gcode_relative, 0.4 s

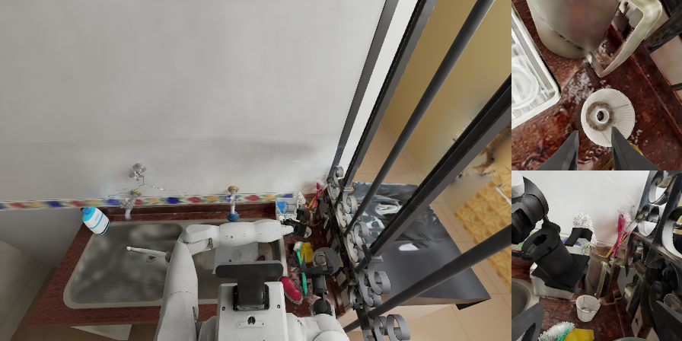R 335 -286 203, 100 -6 6, -7 -98 21, 89. L 535 -275 86, 39 -48 -78, -53 -81 24, 27. Camera -70 -20 1220, 68 -1 -73, -3 -100 -2

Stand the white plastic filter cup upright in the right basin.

T2 G91 G1 X2.4 Y-0.5 Z-3.7 A-0.4 B0.4 C1.7 S26.6
